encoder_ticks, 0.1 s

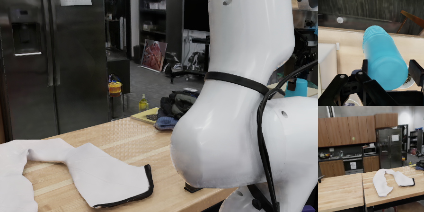R joints -26 16 -47 -104 15 114 -79, 569 218 216, -2 0 -100, -100 0 2, 65. Camera -419 -231 488, 66 68 -31, 72 -69 0
1748,2233,1508,864,2221,3342,1146,65

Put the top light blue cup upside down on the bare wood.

1754,2224,1505,857,2214,3354,1151,24
